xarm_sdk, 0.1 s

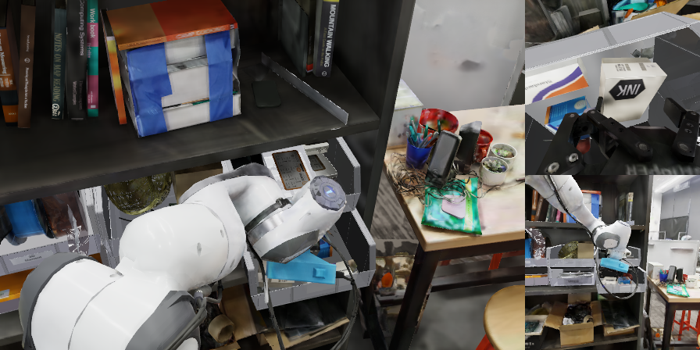R 566 4 69, 19 37 -91, -47 85 25, 89. Camera -135 -309 1013, 67 33 -67, 44 -90 0
arm.set_servo_cartesian([566.2, 3.9, 69.5, 164.9, 19.5, -156.1])
arm.set_gripper_position(850)

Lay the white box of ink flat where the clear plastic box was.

arm.set_servo_cartesian([577.4, 8.0, 56.5, 165.2, 20.6, -155.8])
arm.set_gripper_position(849)
